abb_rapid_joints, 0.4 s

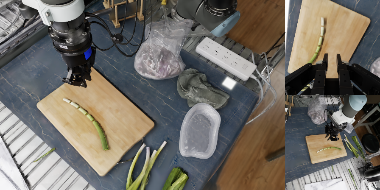R joints -14 -79 86 -96 -90 63, 572 -32 153, 1 0 -100, -97 -25 -1, 21. Camera 793 317 754, -41 -27 -87, -60 80 4
MoveAbsJ [-13.8,-79.4,85.6,-95.5,-89.6,62.7], vmax, fine, tool0;
g_MoveTo 20.8;

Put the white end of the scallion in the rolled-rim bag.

MoveAbsJ [-14.0,-79.1,85.7,-96.0,-89.6,62.6], vmax, fine, tool0;
g_MoveTo 30.7;
